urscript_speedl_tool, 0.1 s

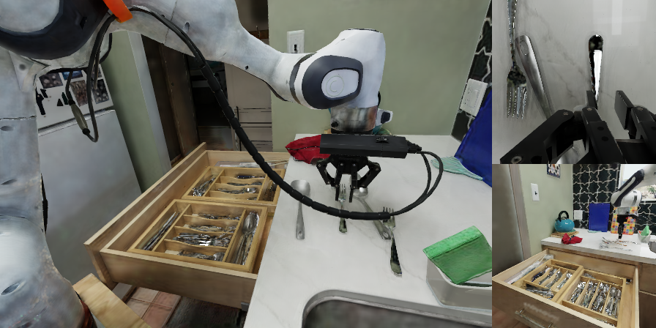R 209 331 487, 0 100 -1, -94 0 33, 26. Camera 398, -3 43 90, 100 8 0

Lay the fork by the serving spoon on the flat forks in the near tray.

speedl(in_tool([0.000, -0.002, -0.005, 0.00, 0.00, 0.00]), a=5)
rq_move(180)
